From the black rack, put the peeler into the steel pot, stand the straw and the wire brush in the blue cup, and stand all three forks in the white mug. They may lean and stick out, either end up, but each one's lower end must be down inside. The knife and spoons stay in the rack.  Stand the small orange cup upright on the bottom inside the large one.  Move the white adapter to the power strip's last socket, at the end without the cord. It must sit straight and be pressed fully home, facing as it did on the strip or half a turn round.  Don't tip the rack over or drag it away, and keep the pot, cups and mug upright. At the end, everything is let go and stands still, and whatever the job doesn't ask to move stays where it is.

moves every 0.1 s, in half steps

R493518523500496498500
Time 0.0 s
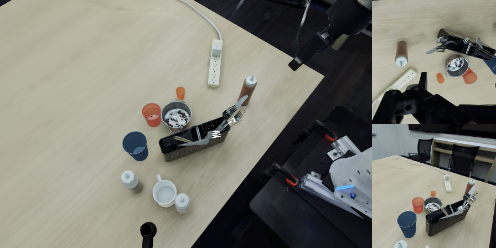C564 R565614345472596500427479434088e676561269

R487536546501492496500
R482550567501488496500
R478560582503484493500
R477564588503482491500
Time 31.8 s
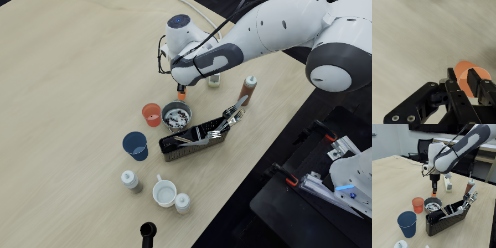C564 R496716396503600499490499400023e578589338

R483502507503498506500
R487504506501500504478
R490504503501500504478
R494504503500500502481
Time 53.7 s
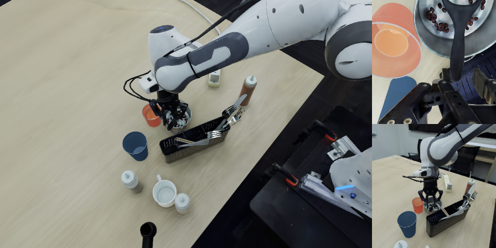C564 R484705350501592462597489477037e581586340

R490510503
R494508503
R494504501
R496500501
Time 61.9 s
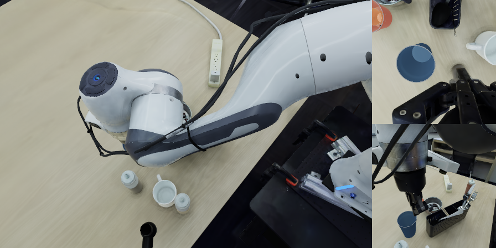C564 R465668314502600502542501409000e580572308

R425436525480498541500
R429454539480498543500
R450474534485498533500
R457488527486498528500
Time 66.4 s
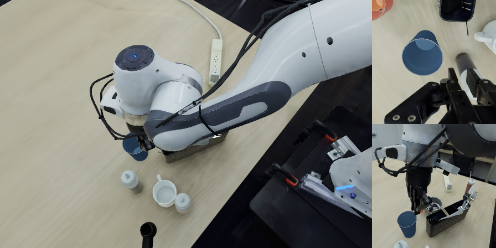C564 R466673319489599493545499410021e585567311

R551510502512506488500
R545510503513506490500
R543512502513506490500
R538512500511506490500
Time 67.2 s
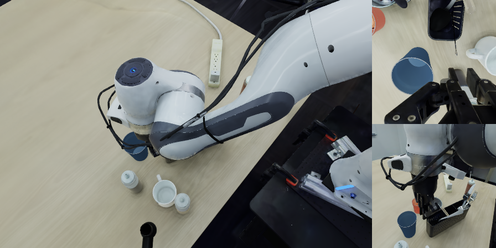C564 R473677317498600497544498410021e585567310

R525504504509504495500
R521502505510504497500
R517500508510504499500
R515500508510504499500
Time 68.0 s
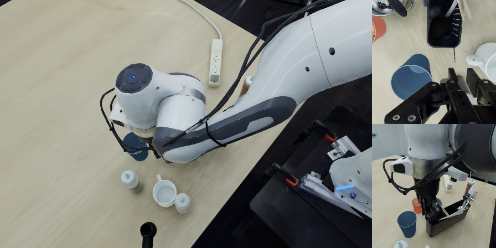C564 R475678317500600500542500409021e586566309

R506494501
R502496500
hold
R496502499
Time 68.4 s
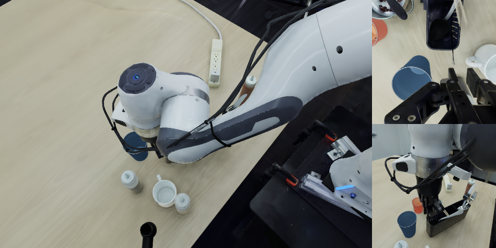C564 R477677317499600501542501409021e587565309

R494504499
R496504501
R496502501
R496502501
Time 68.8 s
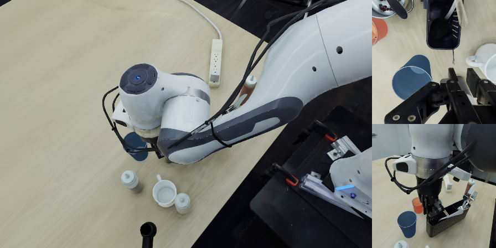C564 R476677317499600501542501409021e587565309

R494532501
R492562503
R490570503
R492578503
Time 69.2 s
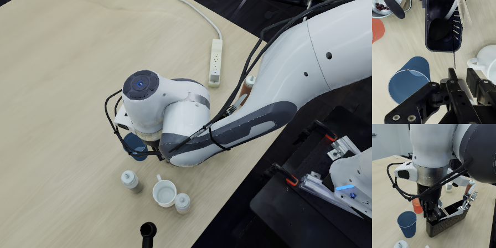C564 R476683317499600501542501409021e585567309

R492576503
R492552503
R493532505
R493514505
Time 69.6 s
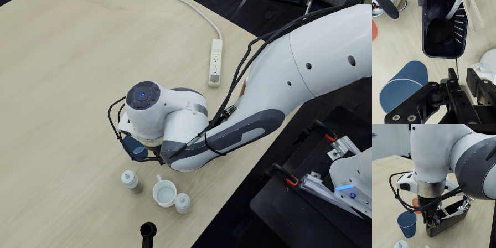C564 R476691317499600501542501409021e582570310

R493504505
R493502505
R493502505
R495502505500502498480
R494502503500502498480
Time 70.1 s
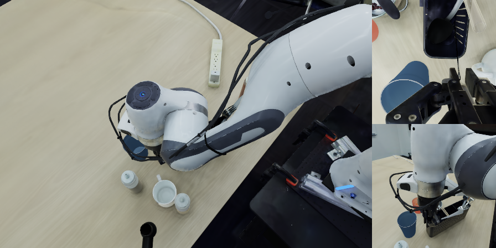C564 R476691317499600501542501409012e582570310

R494504501500502498483
R496504501500500498493
hold
hold
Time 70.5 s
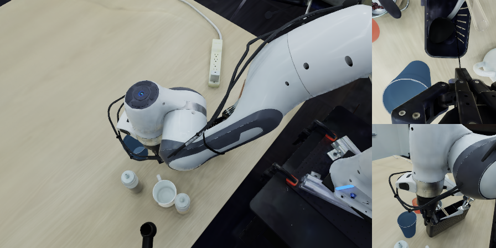C564 R475691318499600501541501409003e582570310

hold
hold
hold
hold
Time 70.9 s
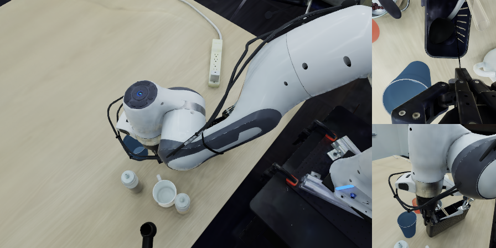C564 R475691318499600501541501409003e581571310

hold
R493458493
R486416488
R475376480
R470350474
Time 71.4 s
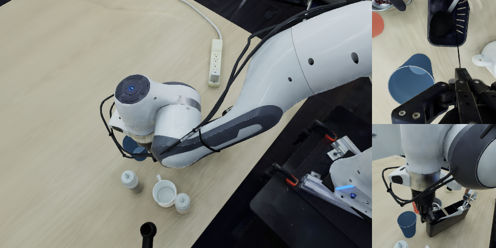C564 R472683317499600501542501409003e582570310

R450354487497500509498
R428368505492500517498
R420408520489500520498
R425442525487500518498
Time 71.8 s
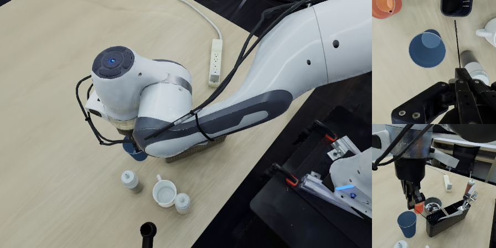C564 R461664318491600501541505409003e583569310

R433470524486498514498
R438484519486496512498
R453490507487494510498
R458492504487494510498
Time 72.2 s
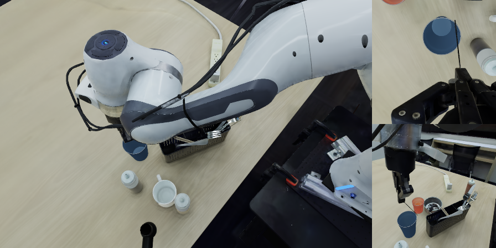C564 R453663323486599499540504409003e580573312

R464490503489494510498
R468488505489494510498
R470488504489494510498
R472488504489494510498
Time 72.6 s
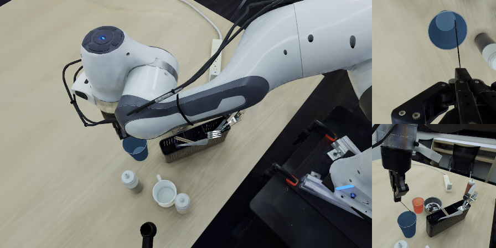C564 R450663325484599497541504409003e578575313

R472490502490496512498
R472490502490496512498
R474490502492494511498
R480488499491494509498
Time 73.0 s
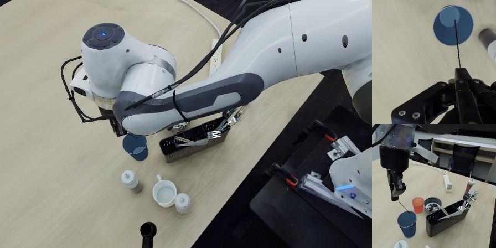C564 R448664326482598496541504409003e577577314

R485488494491494507498
R489486492493496507498
R491486491493496505498
R491486491493496505498
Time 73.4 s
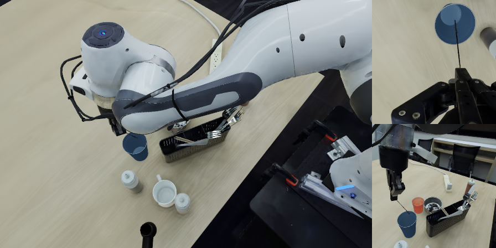C564 R447663327481598495541503409003e576577315

R491486491493496505498
R493488493495496505498
R497492496497498505498
hold
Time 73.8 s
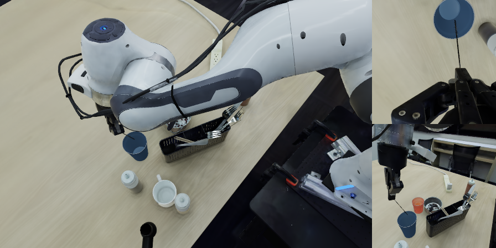C564 R445662326479597492542502409003e576577315

hold
R506500497
R506502499
R506502499
R506502499
R506502499
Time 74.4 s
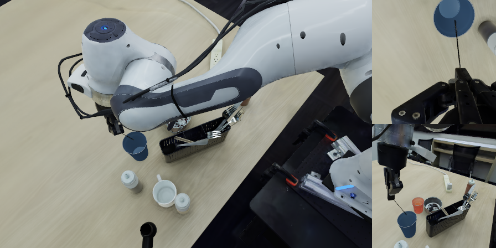C564 R445662326478597492542502409003e576577315

R506500499
R506498501
R504496501
R504496501
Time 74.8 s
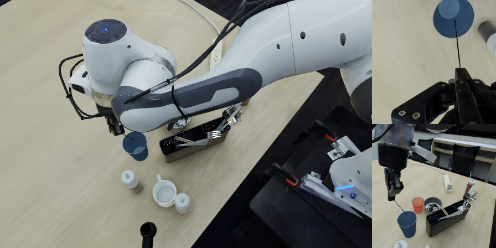C564 R445662325478597492542502409003e577577315

R504496501
R502498502
hold
hold
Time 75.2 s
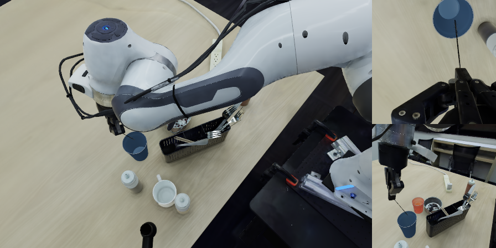C564 R446662326478597492542502409003e577577315

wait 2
R494530501
R488560502
R484572502
R484590504
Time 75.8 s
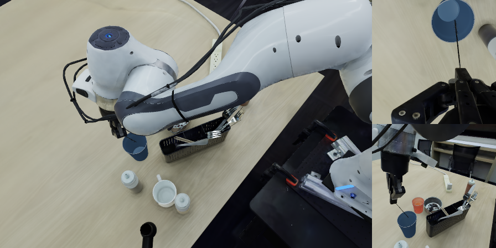C564 R446668325479597492542501409003e576578315

R487598506
R489598508
R491600507
R493600509
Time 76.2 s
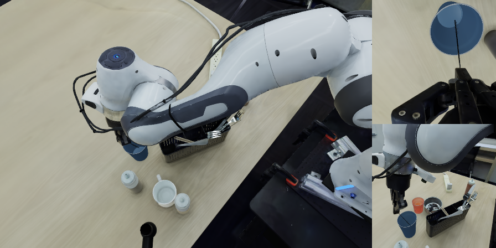C564 R446682326479597491541501409003e573583316

R493590509
R493576507
R493564505
R490540503
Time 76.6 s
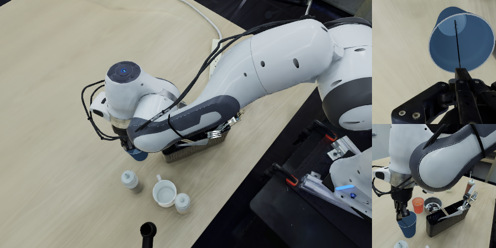C564 R447692326479597491541501409003e571586317

R490524503
R488512504
R488508504
R490508503502496500514
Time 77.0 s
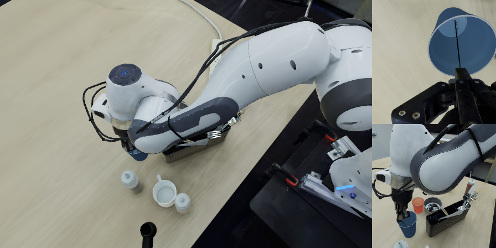C564 R447694326479597491541501409004e570587317

R490508503502496500514
R490508503502496500512
R490508503
R488504504
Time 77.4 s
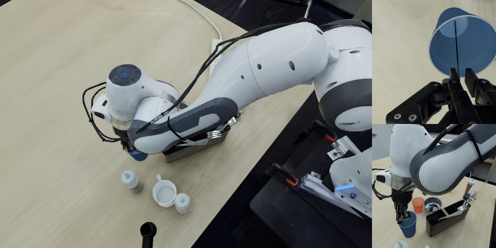C564 R447694326479597491543501410017e570588317

R490502503
R494500501
hold
hold
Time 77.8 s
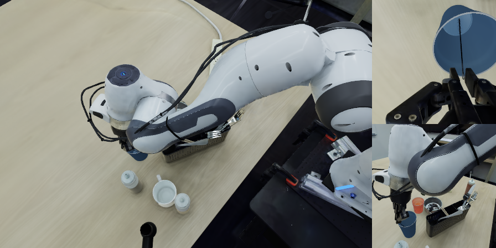C564 R445695327478597492543502410017e569589318

R503498495
R503500495
R516470498
R528440500
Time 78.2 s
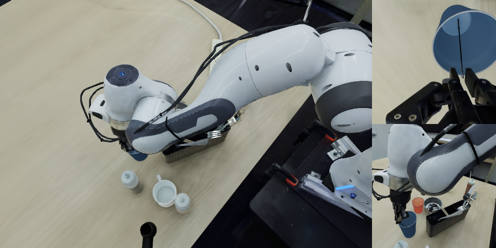C564 R445694326479597492543502410017e570588317

R557412504503500493500
R587394503504500489500
R622394504506500483516
R646402504507500481516
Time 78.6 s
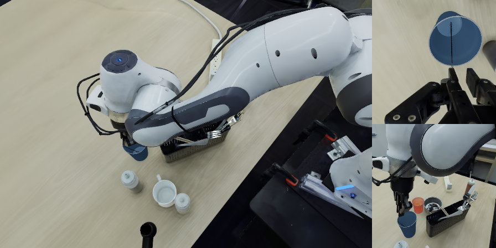C564 R451681326483598493545501411024e575580316

R652422503508502483513
R650438502508502483500
R642452501506502485500
R637462500506502485500
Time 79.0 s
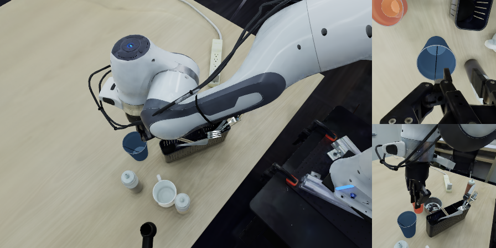C564 R467671326491599496547500412033e585568314

R630470501506504487500
R619476500504504489500
R607480500505504491500
R583486502503504495500
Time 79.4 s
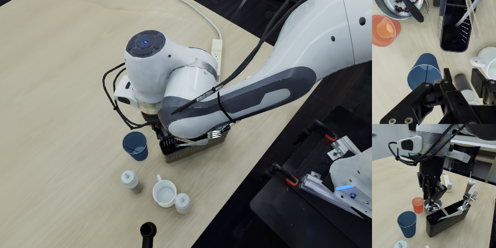C564 R479668326496600498547500412033e593561312

R573494501503504495500
R567500500503504495500
R563504501503504495500
R559502499503504495500
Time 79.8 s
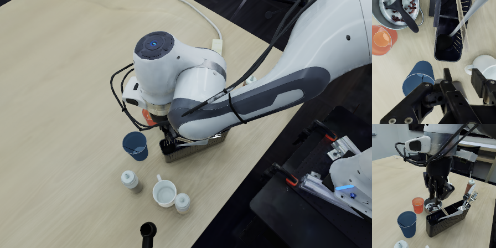C564 R484668325498600498548499412033e596559311

R555500500504504497500
R553500500502506498500
R552500498502506498500
R550500498502506498500
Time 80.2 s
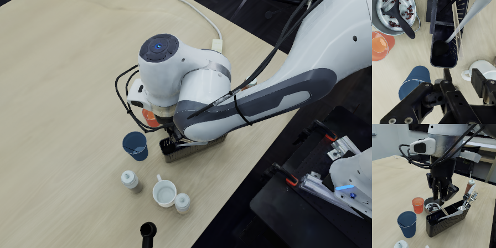C564 R487669325500600499548499412033e597558310

R543498502502506500500
R537496503502506500500
R533496503502506500500
R531496503502506502500
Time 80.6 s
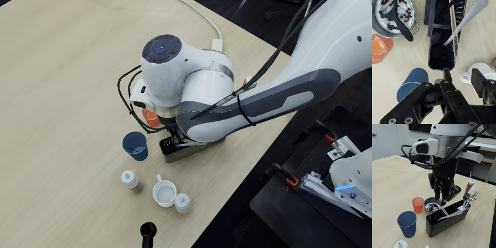C564 R489669325501600499548499413033e599557310

R529498504502506502500
R529498504502506502500
R525498502
R516500502
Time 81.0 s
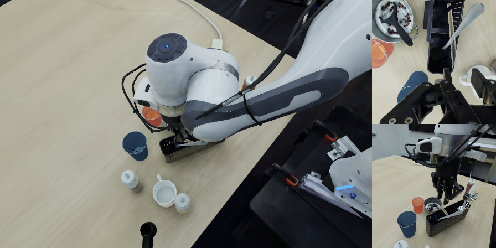C564 R492668325501600500547500412033e601556310

R510504499
R502504498
R498504498
R496504499
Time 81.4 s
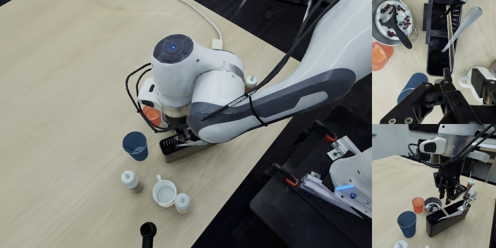C564 R493668325500600500546500411033e602555309

R494502499
R494502499
R494502499
R494502499
R494502499
R494502501
R494502501
R494502501
R494502501
R494500501
R496500501
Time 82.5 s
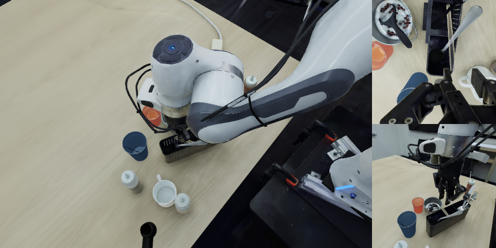C564 R493668325500600500546500411033e602555309

hold
hold
hold
hold
R498528502500504498500
